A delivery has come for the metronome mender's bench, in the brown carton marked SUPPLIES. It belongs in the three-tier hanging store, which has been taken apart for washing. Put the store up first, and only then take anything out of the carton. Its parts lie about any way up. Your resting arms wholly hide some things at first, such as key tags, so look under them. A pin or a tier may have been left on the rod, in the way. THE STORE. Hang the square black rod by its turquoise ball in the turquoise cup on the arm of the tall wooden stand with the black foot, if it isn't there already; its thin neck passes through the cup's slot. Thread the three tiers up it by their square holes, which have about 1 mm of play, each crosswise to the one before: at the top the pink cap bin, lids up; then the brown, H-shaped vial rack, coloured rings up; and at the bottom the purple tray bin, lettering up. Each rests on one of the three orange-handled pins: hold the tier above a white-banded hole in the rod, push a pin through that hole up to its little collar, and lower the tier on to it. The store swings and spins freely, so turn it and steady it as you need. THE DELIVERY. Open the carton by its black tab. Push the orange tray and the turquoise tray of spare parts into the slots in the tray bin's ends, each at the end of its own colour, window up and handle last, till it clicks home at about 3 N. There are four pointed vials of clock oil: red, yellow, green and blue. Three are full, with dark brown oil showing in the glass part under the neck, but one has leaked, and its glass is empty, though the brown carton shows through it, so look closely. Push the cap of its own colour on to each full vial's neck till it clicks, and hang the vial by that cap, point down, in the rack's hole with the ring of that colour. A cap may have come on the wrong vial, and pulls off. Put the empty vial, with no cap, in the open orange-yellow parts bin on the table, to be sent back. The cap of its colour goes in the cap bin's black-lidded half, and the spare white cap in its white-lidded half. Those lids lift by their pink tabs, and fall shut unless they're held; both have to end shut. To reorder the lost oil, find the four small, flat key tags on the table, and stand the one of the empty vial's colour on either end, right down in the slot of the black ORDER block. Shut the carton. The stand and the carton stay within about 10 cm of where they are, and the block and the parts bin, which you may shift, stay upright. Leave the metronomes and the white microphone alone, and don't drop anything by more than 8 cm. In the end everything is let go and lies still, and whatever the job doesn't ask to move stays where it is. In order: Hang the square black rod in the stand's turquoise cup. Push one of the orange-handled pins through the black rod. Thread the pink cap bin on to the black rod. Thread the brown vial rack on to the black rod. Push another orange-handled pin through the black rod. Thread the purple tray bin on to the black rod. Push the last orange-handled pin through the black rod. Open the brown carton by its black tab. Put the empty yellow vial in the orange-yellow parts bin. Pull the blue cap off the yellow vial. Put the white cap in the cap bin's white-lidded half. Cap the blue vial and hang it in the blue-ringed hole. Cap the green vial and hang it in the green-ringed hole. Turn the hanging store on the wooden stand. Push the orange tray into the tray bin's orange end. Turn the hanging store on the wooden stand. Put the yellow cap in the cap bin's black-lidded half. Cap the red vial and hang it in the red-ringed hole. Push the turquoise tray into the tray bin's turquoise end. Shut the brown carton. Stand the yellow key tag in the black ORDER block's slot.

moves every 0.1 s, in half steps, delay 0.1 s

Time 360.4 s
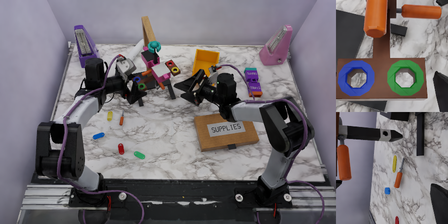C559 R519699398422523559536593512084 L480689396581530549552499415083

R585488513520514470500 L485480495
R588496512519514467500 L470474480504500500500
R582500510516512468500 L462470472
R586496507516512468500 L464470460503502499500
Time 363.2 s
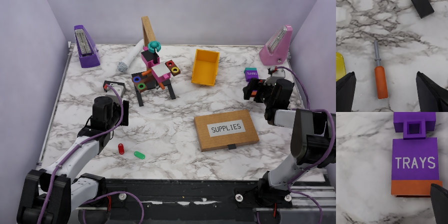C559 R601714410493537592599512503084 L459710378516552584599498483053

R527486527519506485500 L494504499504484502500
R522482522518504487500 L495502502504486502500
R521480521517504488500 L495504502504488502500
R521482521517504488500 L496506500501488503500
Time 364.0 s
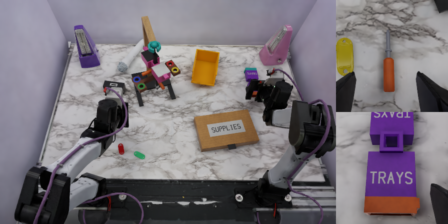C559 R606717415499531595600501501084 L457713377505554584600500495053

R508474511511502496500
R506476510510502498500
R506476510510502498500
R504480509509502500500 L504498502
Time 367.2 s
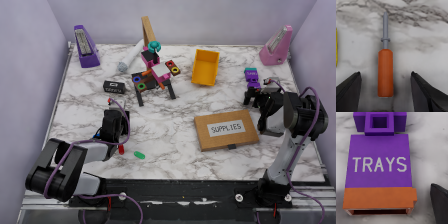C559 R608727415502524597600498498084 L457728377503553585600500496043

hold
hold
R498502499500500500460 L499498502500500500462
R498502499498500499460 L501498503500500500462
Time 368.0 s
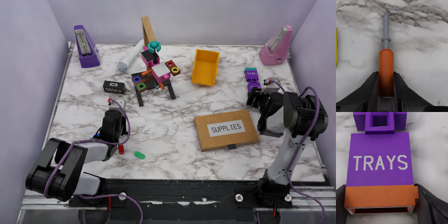C559 R608727415503523597600499498055 L457728377503553585600500496012

hold
hold
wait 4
R502470505500500500490 L501468503501500498490
R504436511503500499490 L501438507503500499490
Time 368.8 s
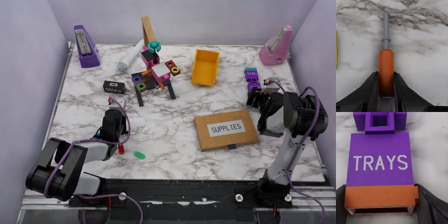C559 R608727415503523597600499498055 L457727377503553585600500496012

R504414511 L502414505
R503394513 L500410500
R501400516510500498490 L496462487
R502412519513498497490 L492510476487500504490
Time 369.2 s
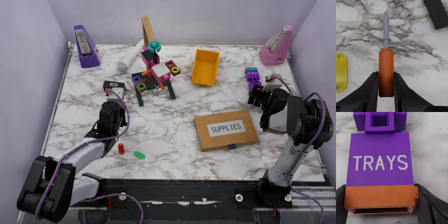C559 R608722413503529596600500497055 L458712381504546589600498496012

R502426519513498497490 L493538474484500505490
R503434517512498499490 L493536479487500504490
R500428518514498498490 L495532484490500502490
R502420523520498496490 L495528484493500501490
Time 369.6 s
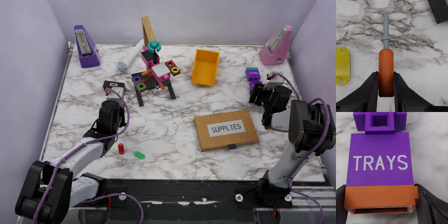C559 R607720412503533594600500497055 L458713379504550587600499496012

R502420528522498495490 L496524487493500501490
R503426530522498495490 L496522487
R503430530522498495490 L496522487
R503428530522498495490 L496520487
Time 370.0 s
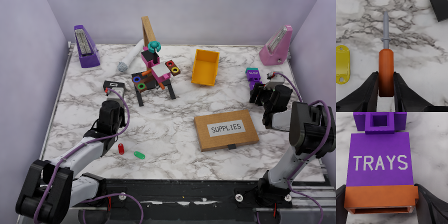C559 R607720411502534594600500497055 L458714379504550586600500496012

R505426531524498496490 L496520487
R504430529522498495490 L496520487
R501444521517498497490 L496516489
R501466512513498497490 L499510493
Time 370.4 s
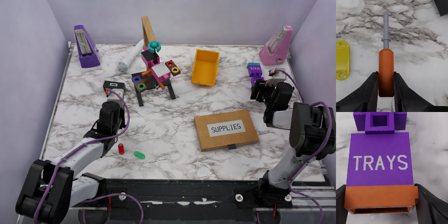C559 R608713414503528596600499497055 L457716378503552585600500496012

R499486506507498499490
hold
R498504499
R498508499
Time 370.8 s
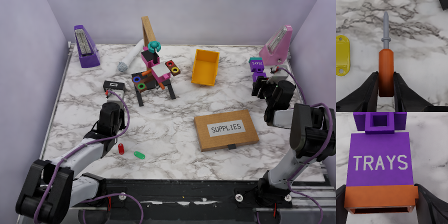C559 R608709415503523597600499497055 L457717377503553585600500496012

R499510497
R499512497
R499514497
R499514497
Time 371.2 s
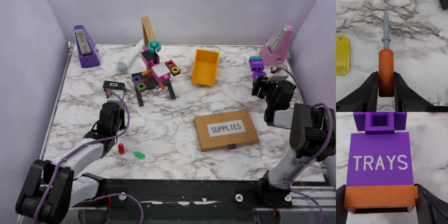C559 R608709415502522597600499498055 L457717377503553585600500496012

R500514496
R500514496
R500514496
R500514496
R500512496
R500510496
R499506497
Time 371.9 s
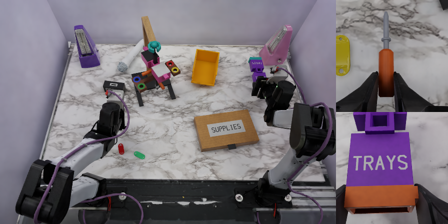C559 R608710415502523597600499498055 L457717377503553585600500496012

R499506497
R499506497 L504494506499502484490
R499504497 L508492511496506467490
R499504497 L513484518495508453490
L522478524495510446490
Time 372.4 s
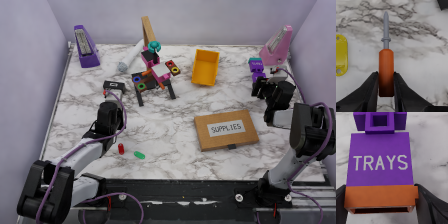C559 R608710415502524597600499498055 L457717377507554584600493496012

L535468529499514444490
L539458533502514443490
R479498479 L536452536504514446490
R459496457497496501490 L532450534506512452490
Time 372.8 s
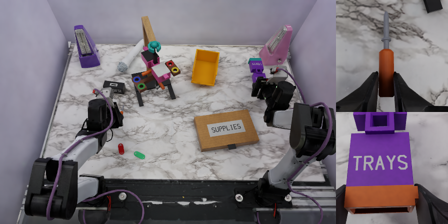C559 R608711415502524597600499498055 L458717379521555581595469496012

R442490438 L530452530505512458490
R449468454 L525458526507510468490
R450456457506498501490 L522456527506510470490
R454468453504500502490 L520458528506508470490
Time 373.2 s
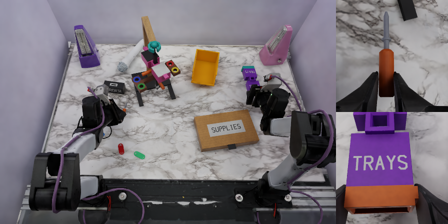C559 R600712406498527596600499502055 L460715380533551579588452494012

R446486433498500504490 L516458530505508467490
R454492444 L515460528507508472490
R455488446497500505490 L515460528506508470490
R457484447 L515456528507508468490
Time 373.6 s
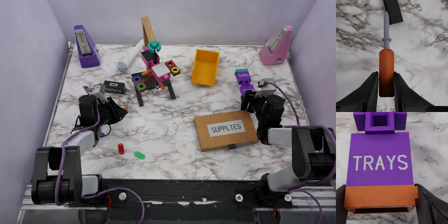C559 R592710398494525597600498506055 L461714381541548578580441494012

R449486437496502503490 L514456529506508465490
R442484433496500503490 L514454529507508463490
R444486434 L517454529506510461490
R449496437494504504490 L515452528508510462490
